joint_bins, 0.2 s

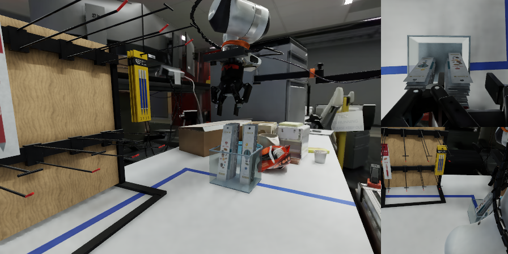R joints -24 1 -8 -129 17 121 52, 436 -205 224, 0 29 -96, 100 -6 -2, 53. Camera 191 398 267, 54 -83 -13, -84 -54 -2

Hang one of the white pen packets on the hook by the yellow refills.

128 131 128 128 129 130 129 158
